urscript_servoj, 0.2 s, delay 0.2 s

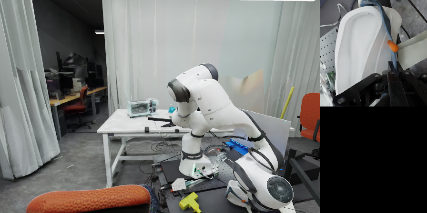R joints -132 -34 -130 -139 -1 129 124, -316 -165 61, 56 -32 -76, -72 27 -64, 5. Camera -811 379 665, 95 -22 -22, -22 -98 0
servoj([-2.3059, -0.5898, -2.2681, -2.4305, -0.0221, 2.2548, 2.1646])
rq_move(242)

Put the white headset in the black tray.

servoj([-2.3208, -0.5929, -2.2583, -2.4191, -0.0171, 2.2333, 2.1482])
rq_move(254)
